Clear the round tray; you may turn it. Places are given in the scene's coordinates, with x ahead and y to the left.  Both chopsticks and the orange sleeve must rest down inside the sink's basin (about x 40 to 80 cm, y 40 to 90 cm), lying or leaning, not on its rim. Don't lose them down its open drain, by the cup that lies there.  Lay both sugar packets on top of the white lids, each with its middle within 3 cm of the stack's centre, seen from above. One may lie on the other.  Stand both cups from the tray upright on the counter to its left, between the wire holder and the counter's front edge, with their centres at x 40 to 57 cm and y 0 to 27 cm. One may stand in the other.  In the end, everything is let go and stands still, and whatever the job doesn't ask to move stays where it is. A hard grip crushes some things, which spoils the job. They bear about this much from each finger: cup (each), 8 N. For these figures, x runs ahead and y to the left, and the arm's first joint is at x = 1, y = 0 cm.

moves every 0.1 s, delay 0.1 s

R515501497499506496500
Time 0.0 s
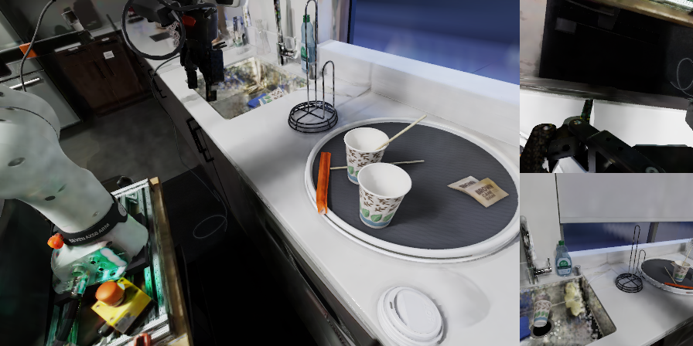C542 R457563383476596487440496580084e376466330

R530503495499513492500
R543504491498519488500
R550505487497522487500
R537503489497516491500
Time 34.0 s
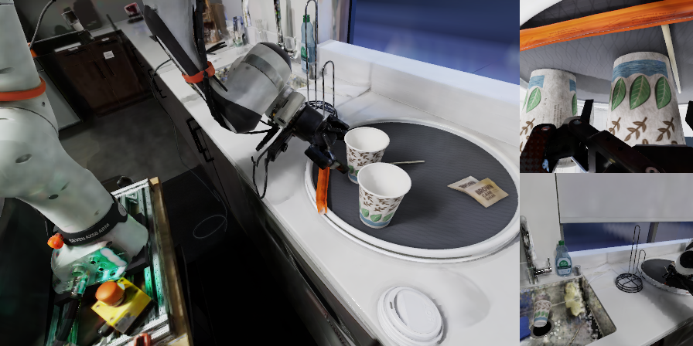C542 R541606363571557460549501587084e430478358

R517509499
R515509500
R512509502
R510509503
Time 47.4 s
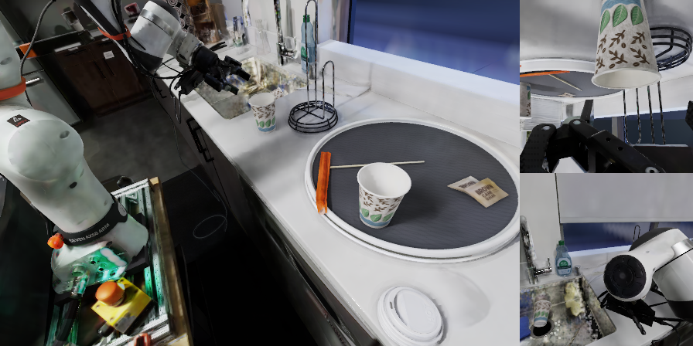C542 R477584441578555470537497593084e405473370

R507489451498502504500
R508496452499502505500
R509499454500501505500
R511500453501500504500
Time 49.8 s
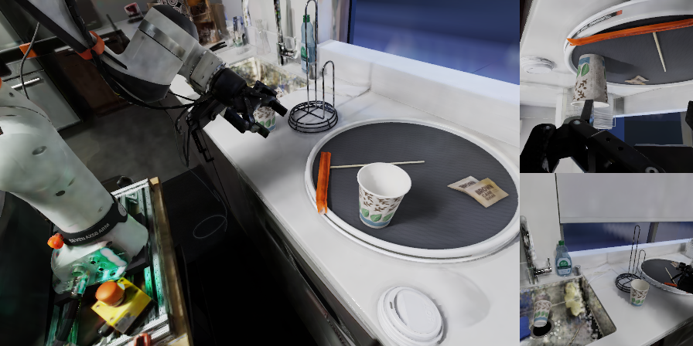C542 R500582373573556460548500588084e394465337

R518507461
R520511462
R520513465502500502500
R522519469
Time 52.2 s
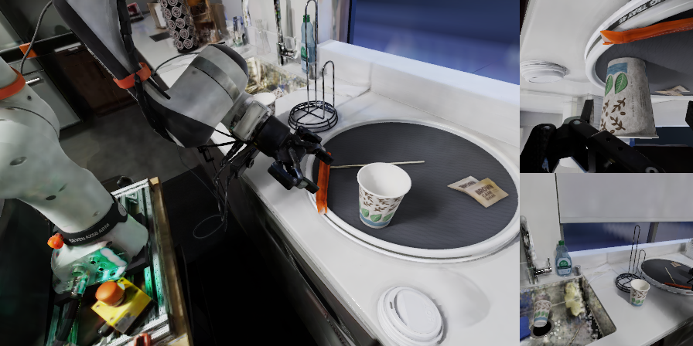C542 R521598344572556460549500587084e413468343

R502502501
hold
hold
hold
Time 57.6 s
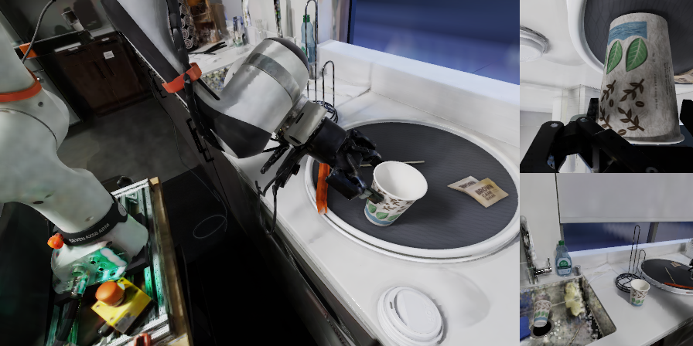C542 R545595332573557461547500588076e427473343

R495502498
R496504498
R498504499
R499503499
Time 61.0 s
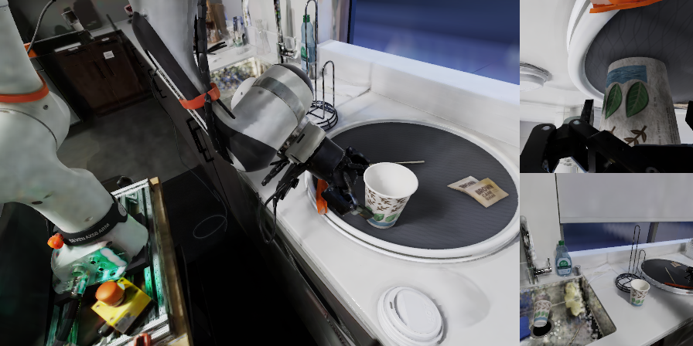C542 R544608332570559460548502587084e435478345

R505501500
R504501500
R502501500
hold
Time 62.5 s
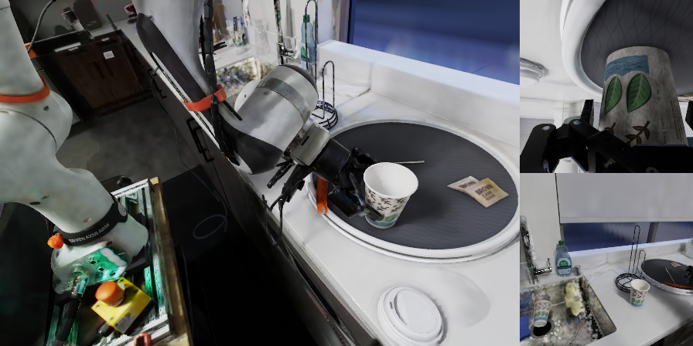C542 R547607331572557460549500587083e436479344

R500502500500499501494
R500502499
R500501499
R499501499
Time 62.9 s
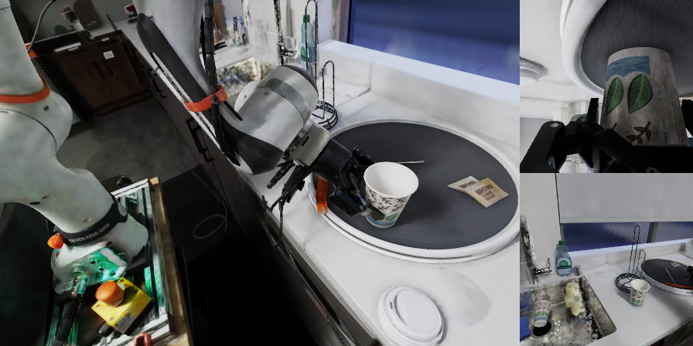C542 R547608331572557460548500588075e436479344

hold
hold
hold
hold
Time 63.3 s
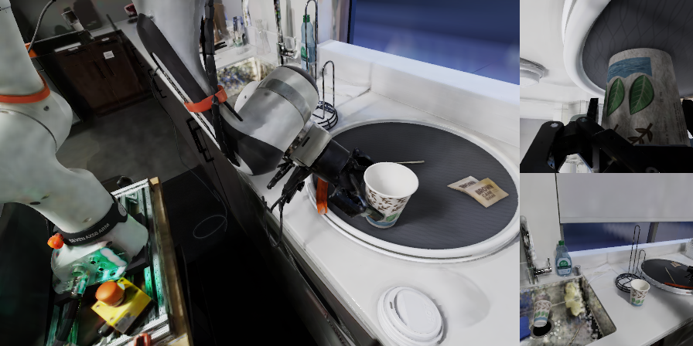C542 R547608331572557461548500588076e436479344

hold
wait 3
R500493501
R500487501
R500480501
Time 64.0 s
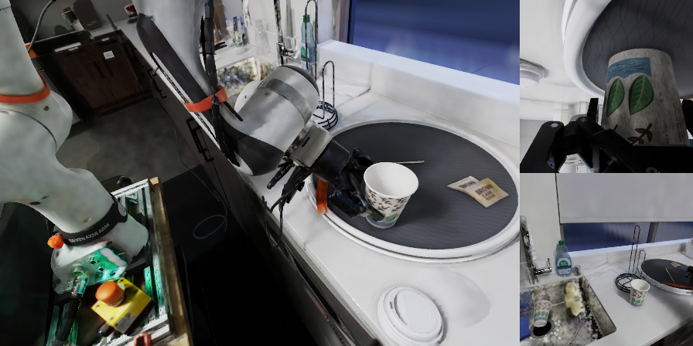C542 R547608331572558461548500588076e436479343

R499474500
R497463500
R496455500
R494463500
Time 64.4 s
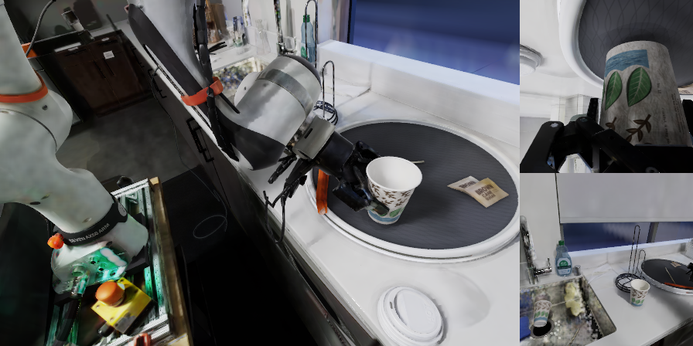C542 R549602331572557462547499588076e433477343

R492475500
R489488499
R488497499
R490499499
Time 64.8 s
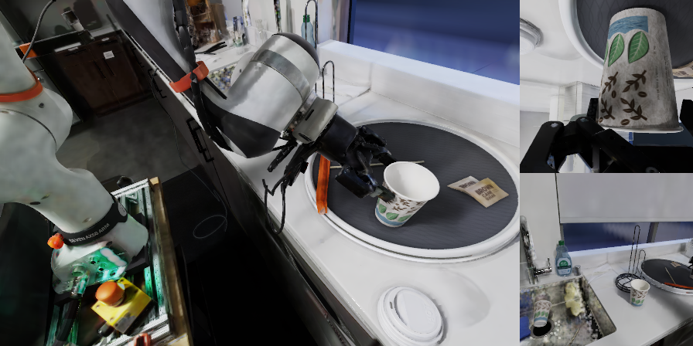C542 R549594331573557462547499588076e428474342

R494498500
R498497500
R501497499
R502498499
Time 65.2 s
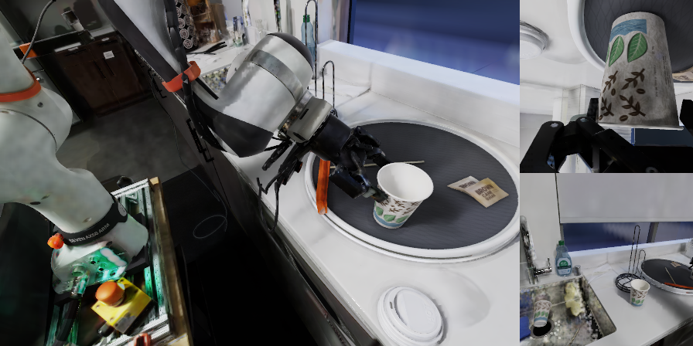C542 R547595331571558461548500588076e427473341

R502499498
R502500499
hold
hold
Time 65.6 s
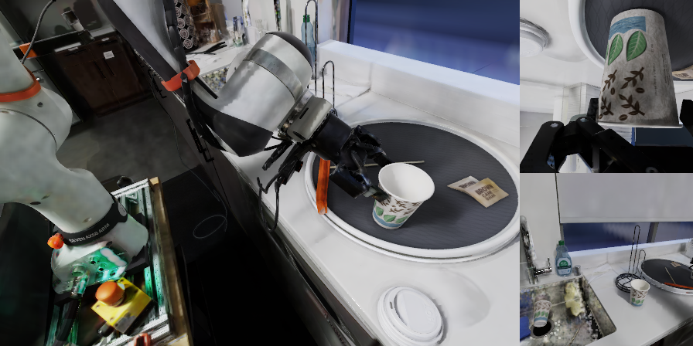C542 R547594331572558461548500588076e426473341

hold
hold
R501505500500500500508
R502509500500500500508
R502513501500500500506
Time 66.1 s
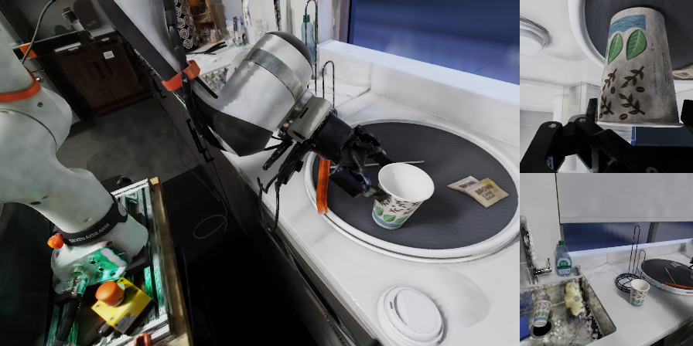C542 R547594331572557461548500588081e427473342

R504517501
R506521501499500496500
R509523500498500493500
R510523502498499492500
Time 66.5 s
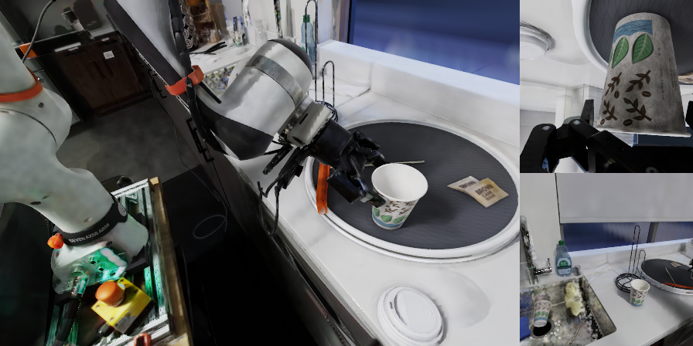C542 R546596330571557459549502587084e428474342

R509519504499499494500
R509517504500499494500
R510513504500498494500
R510513504500498494500
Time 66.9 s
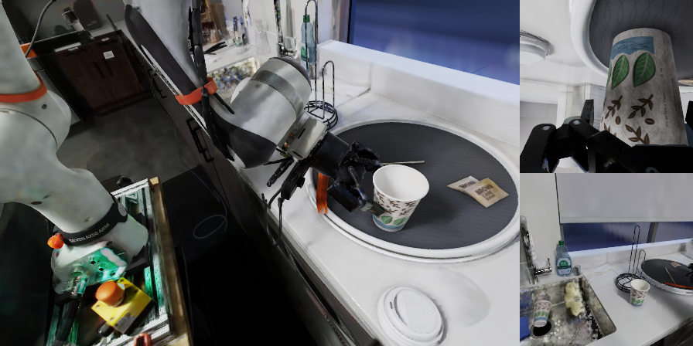C542 R547602329574551456549502587084e433477344

R510514504500498494500
R509514504500498495500e516510496
R509515505500498495500e516511494
R508512504501499496500
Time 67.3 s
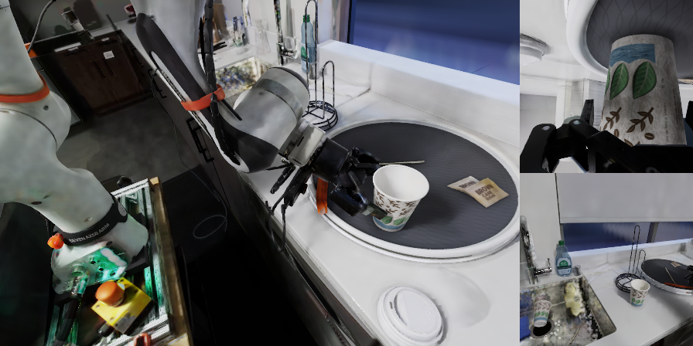C542 R549604329577546455549503587084e435479345

R506510501502499497500
R506507501503499498500
R506505501503498499500
R506505502503498499500
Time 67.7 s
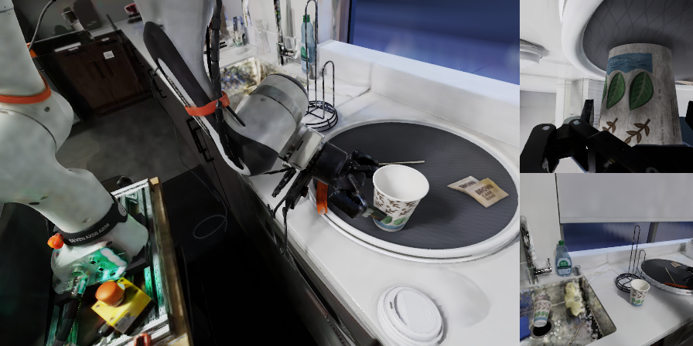C542 R549605329578544455549503587084e437480344

R506505502503498499500
R505505502
R504505501
R503504502
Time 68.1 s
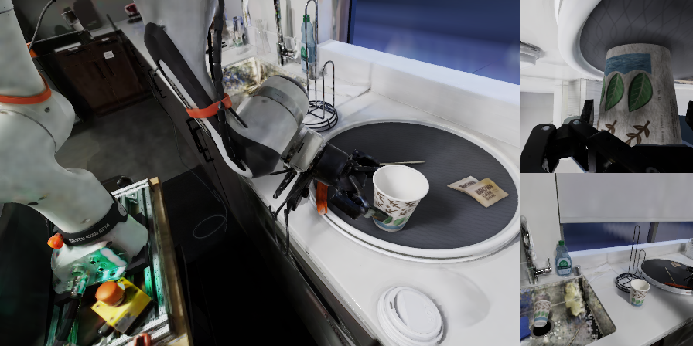C542 R550606329579544456548501588084e438480343

R502502502
R501501502
hold
hold
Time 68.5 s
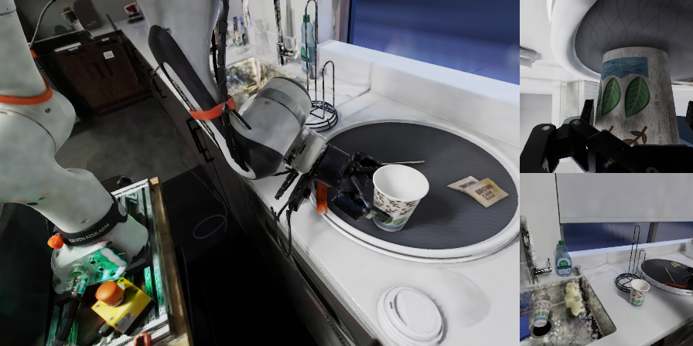C542 R551607330579544457548500588084e439481343

hold
hold
hold
hold
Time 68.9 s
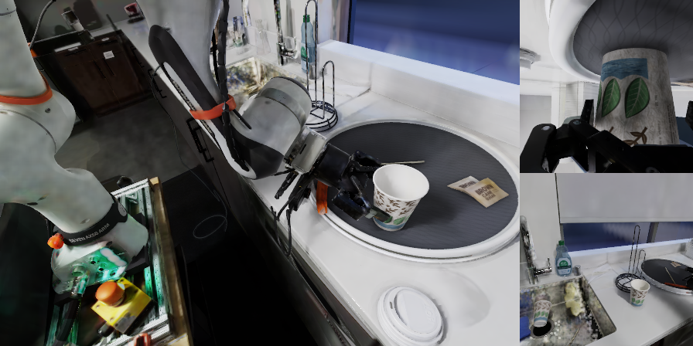C542 R551607330579544457548500588084e439481343

R501499497
R502499495
R503500494
R504500493
R503501495
R502501496e502501494
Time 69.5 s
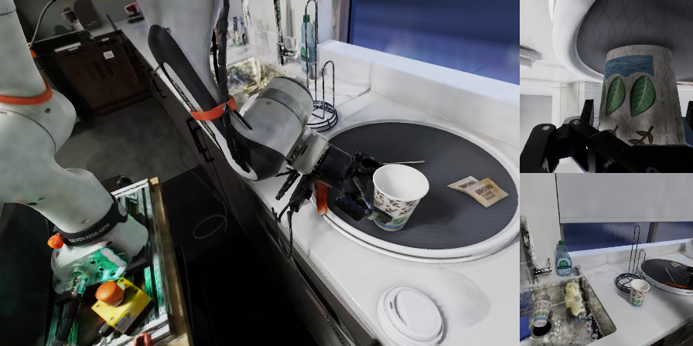C542 R551606329579544457548500588084e439481343

R502502498500500500491e502501495
R501502499500500500491
R501501500499500500494
R501501502
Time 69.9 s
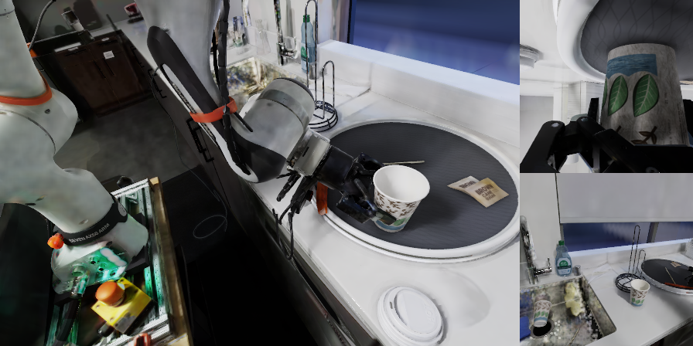C542 R551606328579545457548499588075e439481341

R501501502
hold
hold
R501499498
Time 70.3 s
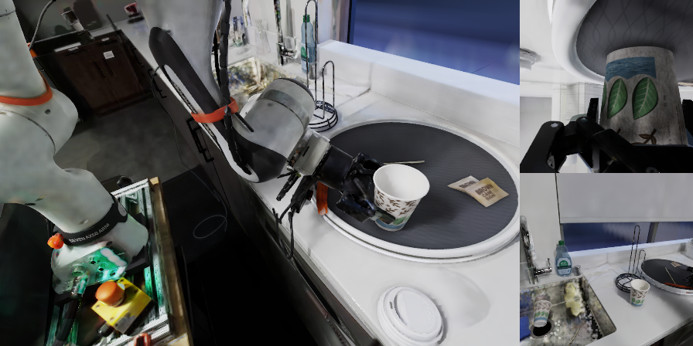C542 R552607329579545458548499588076e439481341

R500499498
hold
hold
hold
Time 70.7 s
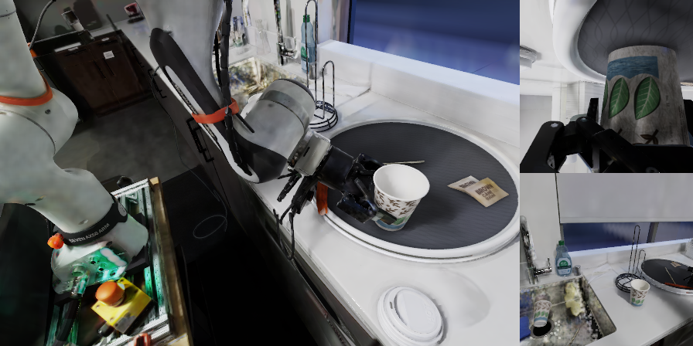C542 R552607328579544457548500588076e439481341

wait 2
R499497500
R499493500
R499490500
R499487500
R498484500
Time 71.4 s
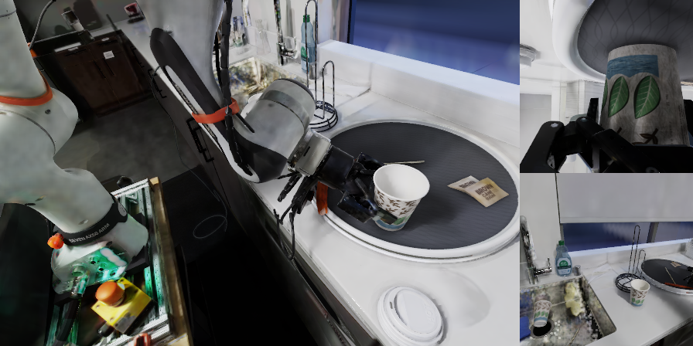C542 R552607328579544457548500588076e439481341

R498483500
R497482500e487490492
R496483500e486490491
R495487499
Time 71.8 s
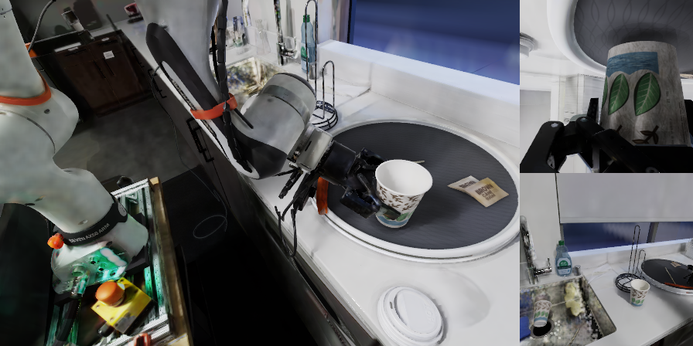C542 R553603328579543457547500588076e438480341

R494490498
R493493499
R492495501
R492495501
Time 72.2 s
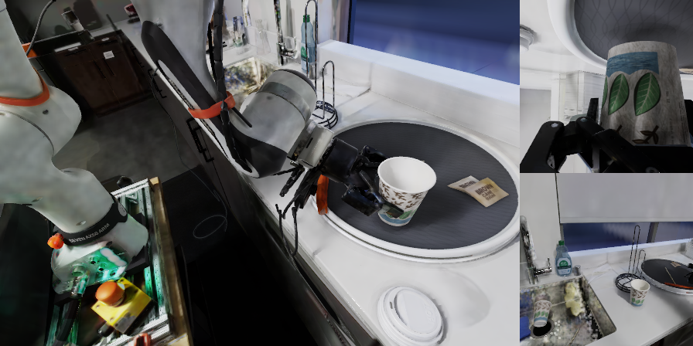C542 R554602328579543457548500588076e437479339

R493495501
R495496500
R497497500
hold
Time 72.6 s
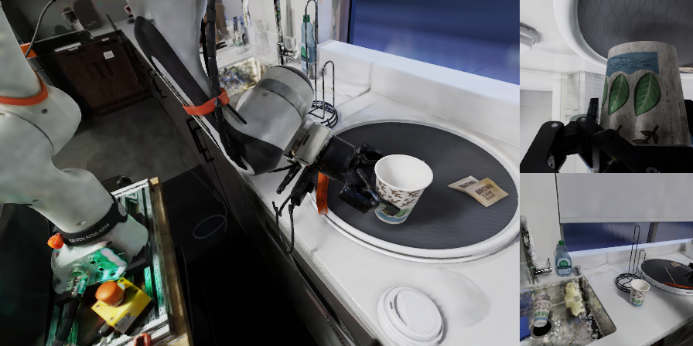C542 R552600328579544457548500588076e436478339

hold
R500502500
R501502500
R501502500
R501502500
R501502500
R501502500
R501502500
R501502500
R501502500
R501502500
R501502500
R502501500
